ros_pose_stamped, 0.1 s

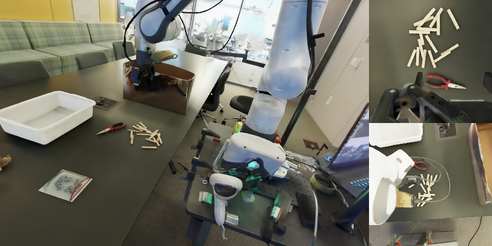R 526 -16 285, 0 0 -100, 0 100 0, 84. Camera 89 662 599, 25 -82 -51, -91 -38 16
pose: {position: {x: 0.5260, y: -0.0157, z: 0.2847}, orientation: {x: -0.002, y: -1.000, z: -0.001, w: 0.001}}
gripper: {position: 0.0842}

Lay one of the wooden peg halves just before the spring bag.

pose: {position: {x: 0.5248, y: -0.0136, z: 0.2754}, orientation: {x: 0.009, y: -1.000, z: -0.001, w: 0.001}}
